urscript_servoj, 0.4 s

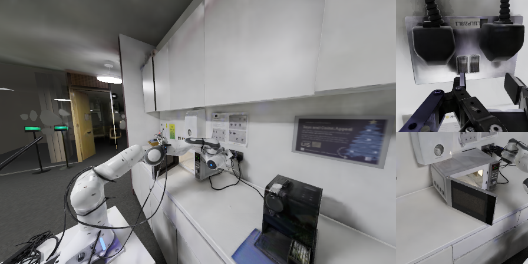R joints -11 60 -27 -50 140 145 -120, 909 -356 238, 100 -2 2, 2 100 0, 53. Camera -68 -763 562, 76 63 -14, 64 -77 -1
servoj([-0.1979, 1.0557, -0.4650, -0.8659, 2.4397, 2.5296, -2.0861])
rq_move(101)

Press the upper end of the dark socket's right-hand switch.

servoj([-0.2024, 1.0772, -0.4695, -0.8299, 2.3875, 2.5322, -2.0268])
rq_move(100)
